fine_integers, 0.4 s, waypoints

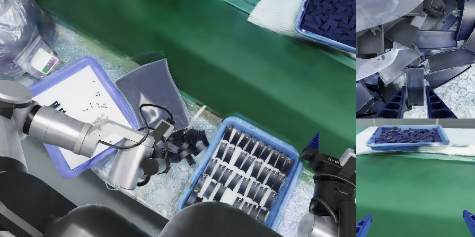R 538 -213 113, 95 16 -27, 17 -99 1, 103. L 248 202 8, 28 0 -96, 0 -100 -1, 25. Camera 122 44 898, 29 18 -94, 53 -85 0
53788,-21331,11315,-24232,-2165,-18313,10340,24819,20243,774,-31059,74,-4413,2513

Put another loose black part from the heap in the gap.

53787,-21331,11315,-24232,-2165,-18313,10340,24461,20385,626,-31072,-6,-4253,1052
